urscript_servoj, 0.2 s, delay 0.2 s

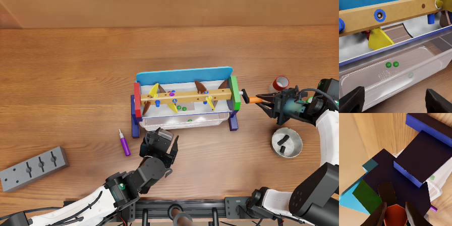R joints -27 87 60 -49 -55 50, 327 -262 188, 52 65 -56, -71 -4 -71, 21. L joints -59 55 15 14 -31 -15, 223 40 155, 83 -40 -39, -44 -90 0, 60. Camera 29 40 917, 33 -1 -94, -2 -100 1
servoj([-0.4764, 1.5153, 1.0440, -0.8531, -0.9564, 0.8813]) # right
rq_move(198) # right
servoj([-1.0372, 0.9667, 0.2604, 0.2419, -0.5445, -0.2584]) # left
rq_move(97) # left

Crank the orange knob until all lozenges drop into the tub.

servoj([-0.4907, 1.5289, 0.9915, -0.8271, -0.9749, 0.8313]) # right
rq_move(228) # right
rq_move(95) # left
